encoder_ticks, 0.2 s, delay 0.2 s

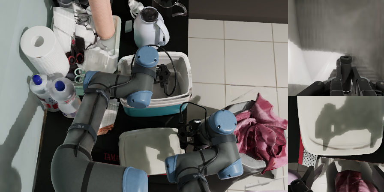R joints -76 -94 -126 -49 102 -84, 447 -174 77, -2 21 -98, 99 14 0, 88. L joints -96 -125 -85 -61 96 75, 662 31 46, -1 10 -100, -99 -14 0, 18. Camera 146 -20 1382, 35 2 -94, 6 -100 0
1188,973,619,1495,3207,1090,88,954,625,1077,1358,3137,2906,18

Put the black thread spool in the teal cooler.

1188,973,619,1495,3207,1090,88,954,623,1069,1370,3137,2906,32
